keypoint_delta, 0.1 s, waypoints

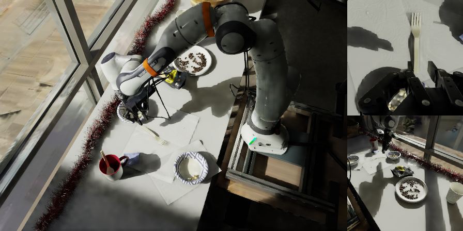R -133 1106 632, 33 90 -28, -65 0 -76, 33. Camera 1179, 1 86 51, 100 -1 0

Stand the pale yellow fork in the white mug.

R507526493499501504493500497
